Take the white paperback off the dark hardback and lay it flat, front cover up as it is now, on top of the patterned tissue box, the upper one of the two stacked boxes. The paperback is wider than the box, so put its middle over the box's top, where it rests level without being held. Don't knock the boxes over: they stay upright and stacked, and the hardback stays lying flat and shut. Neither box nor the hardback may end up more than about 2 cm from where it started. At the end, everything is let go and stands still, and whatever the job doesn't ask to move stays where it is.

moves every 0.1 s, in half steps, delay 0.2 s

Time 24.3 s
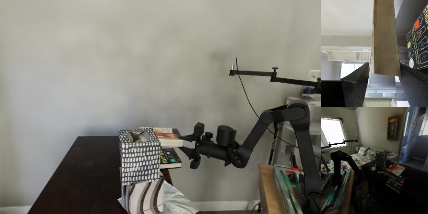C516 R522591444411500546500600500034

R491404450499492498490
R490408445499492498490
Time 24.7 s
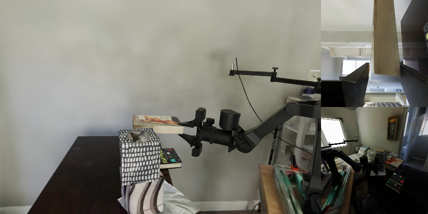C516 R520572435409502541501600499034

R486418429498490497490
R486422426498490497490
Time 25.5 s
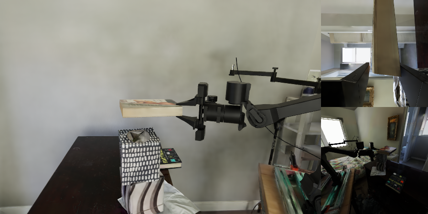C516 R514548410405505529505600498034

R494486477
R494484475500496500490
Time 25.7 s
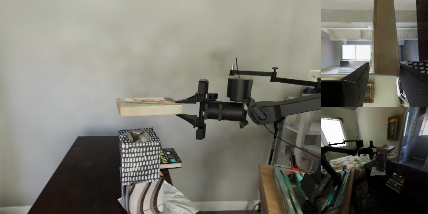C516 R514546407404506527506600498034

R494484475
R494484475499496498490
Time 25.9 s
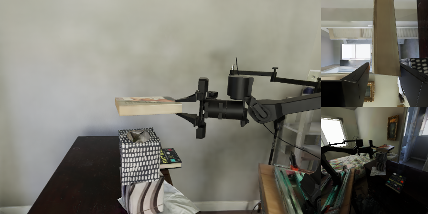C516 R513545404404506527506600498034

R495488479
R495498476499496498490
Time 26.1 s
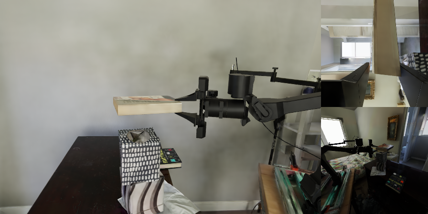C516 R512543402404507525506600498034

R494506475
R493510473499496498490
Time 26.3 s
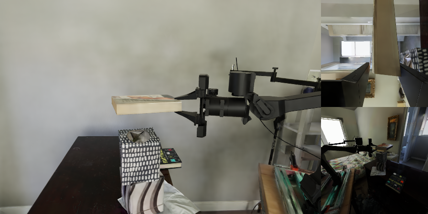C516 R512543400403507524507600498034

R493512473
R494512475499496498490
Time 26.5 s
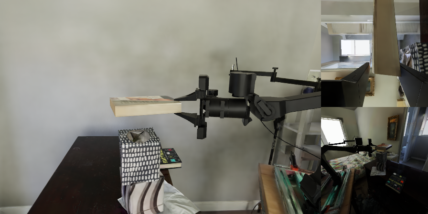C516 R511544397403508523507600497034

R495510479
R494516482
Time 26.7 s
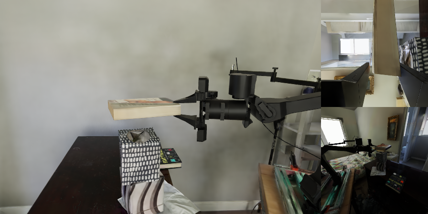C516 R511544394403508522508600497034

R495524486
R495526486
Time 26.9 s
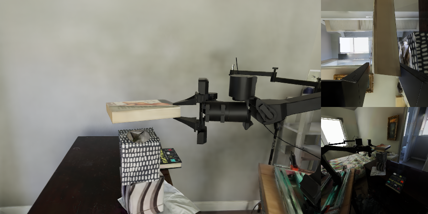C516 R510546392403508521508600497034

R495526486
R496524488
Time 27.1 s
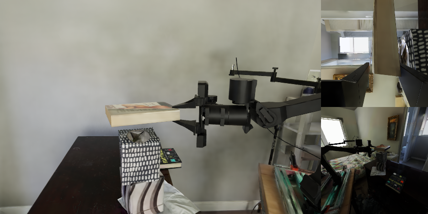C516 R510549390403508521508600497034

R497524490
R499520491
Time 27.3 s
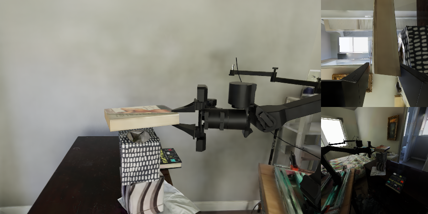C516 R510551389403508521508600497034

R497518490
R497514492
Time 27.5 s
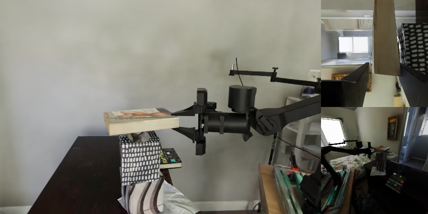C516 R510553388403508521508600497034

R498514494
R498514494
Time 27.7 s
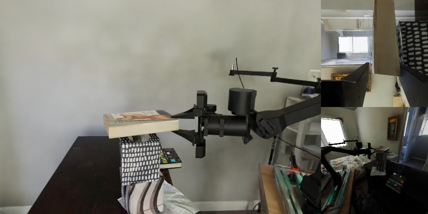C516 R509554387403508521508600497034

R498514494
R498514497
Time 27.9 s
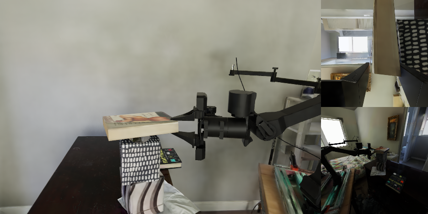C516 R509555387403508521508600497034

R498510497
R499510496
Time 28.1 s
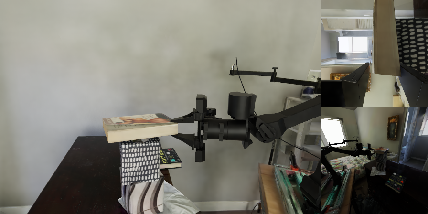C516 R509557386403508521508600497034

R499508496
R499510498
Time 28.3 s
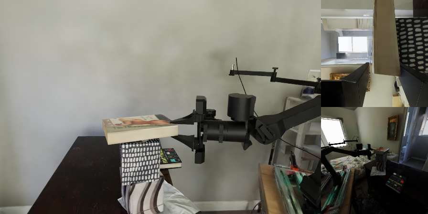C516 R509557386403508521508600497034

R499510498
R499510498
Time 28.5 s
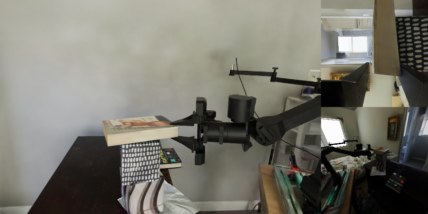C516 R509558386403508521508600498034

R499510498
R499510498
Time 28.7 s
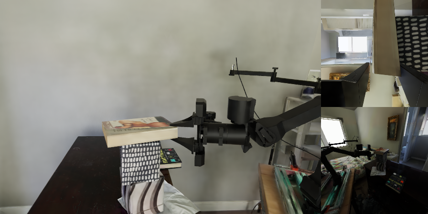C516 R509559386403508521508600498034

R500510500
R500510500
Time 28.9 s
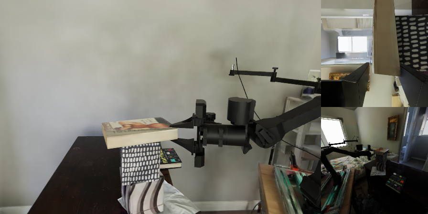C516 R509560385403508521507600498034

R500514500
R499512498
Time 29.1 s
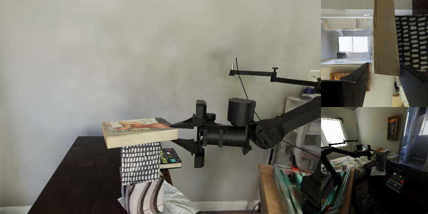C516 R509560385402507521507600497034

R497508500
R498510501
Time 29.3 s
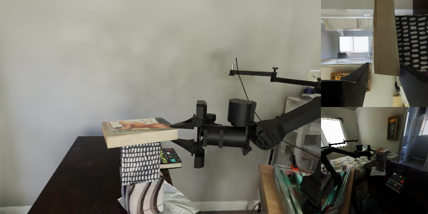C516 R509560385402506521506600497034

R498508501
R499508498
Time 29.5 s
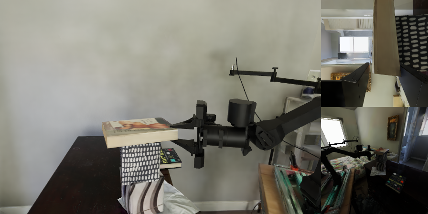C516 R509560385402506521506600498034

R500506500
R500506500
R500506500
R500506500
hold
R500504500500498500514
R500502500500500500512
R500502500500500500511
R498494501
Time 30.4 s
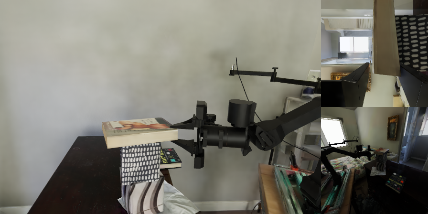C516 R509562385402508520508600497046

R500492500
R501496502
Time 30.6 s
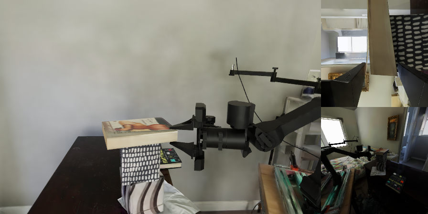C516 R509561385403508521507600497043

hold
hold
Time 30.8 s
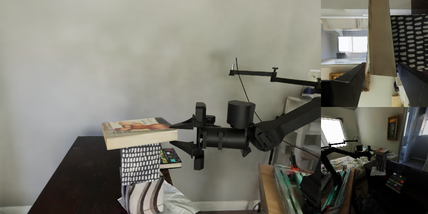C516 R509561385403507521507600497044

hold
R504500499500500500522
R508500497500500500522
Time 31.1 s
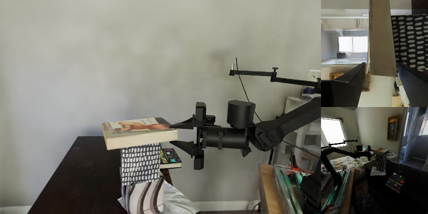C516 R509561385402507521507600497044

R516496496500500500529
R521496495500500500515
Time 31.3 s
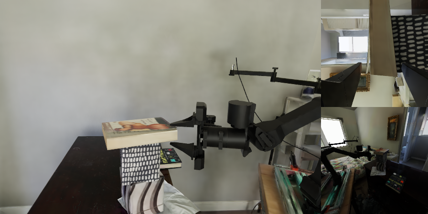C516 R510561385402507521507600497070

R539482492500500500509
R552470490
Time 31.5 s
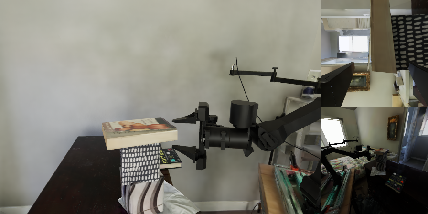C516 R512561385402507521507600497088

R567456487
R576450485
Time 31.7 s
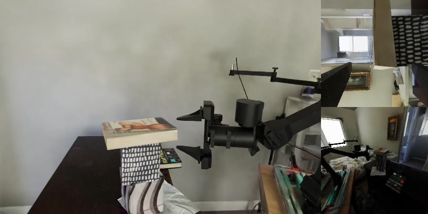C516 R517557384402507521507600497083

R565454488
R551464488
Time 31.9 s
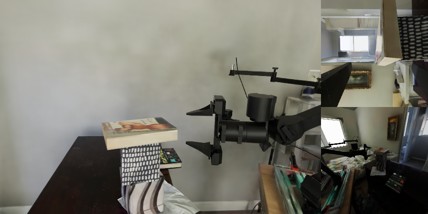C516 R524552382402507521507600498083

R525480494
R509490499
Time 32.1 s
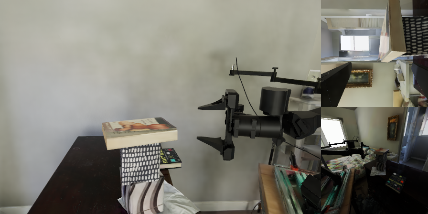C516 R529549381402507521507600498083

hold
hold
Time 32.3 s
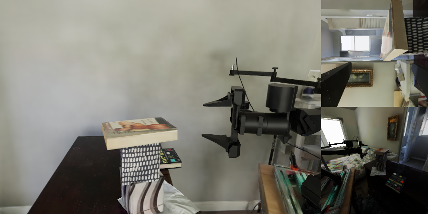C516 R530548381402507521507600498083

hold
hold
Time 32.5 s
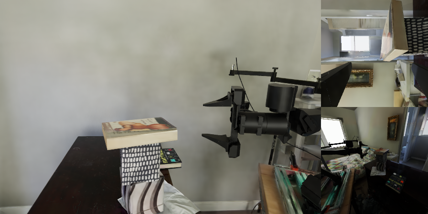C516 R530548380402507521507600498083

hold
hold
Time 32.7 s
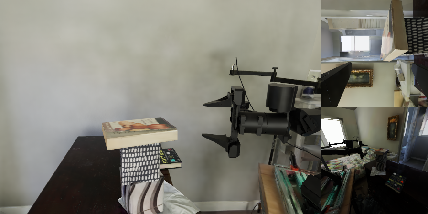C516 R530547380402507521507600498083

hold
hold
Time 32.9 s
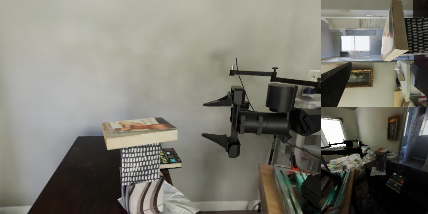C516 R530547380402507521507600498083

hold
hold
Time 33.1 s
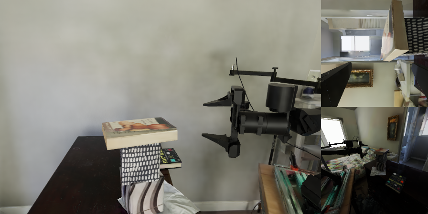C516 R530547380402507521507600498083

hold
hold
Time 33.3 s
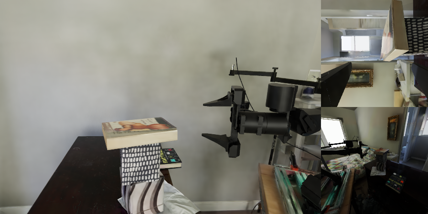C516 R530547380402507521507600498083

hold
hold
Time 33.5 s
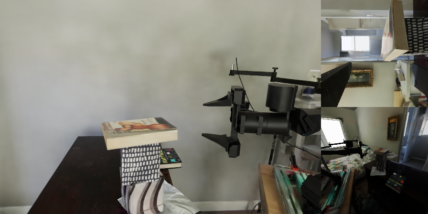C516 R530547380402507521507600498083

done
